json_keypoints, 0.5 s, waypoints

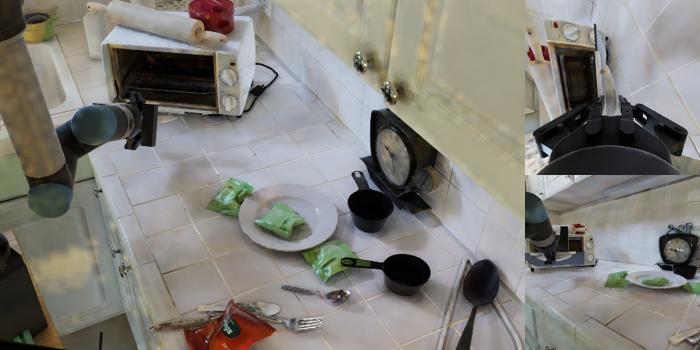R 481 12 99, 75 41 -51, -45 -24 -86, 30. Camera -287 -983 903, 60 50 -62, 63 -78 -1
{"arm": {"points": [390.7, -37.2, 160.8, 492.3, 18.4, 120.6, 469.5, 6.3, 77.6]}}

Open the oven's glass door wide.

{"arm": {"points": [382.3, -41.9, 135.4, 481.0, 12.2, 86.9, 455.6, -1.4, 45.9]}}
